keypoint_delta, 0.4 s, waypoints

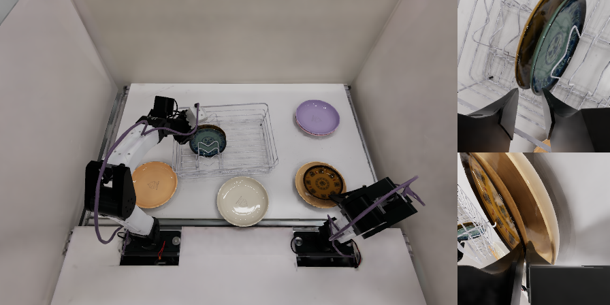R 393 901 325, -37 68 64, 29 74 -61, 4. L -151 799 544, 54 71 45, 48 18 -86, 29. Camera 940, 0 87 50, 100 0 0

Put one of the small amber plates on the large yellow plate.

R502495499494491507504513488 L512513508491501513501505491
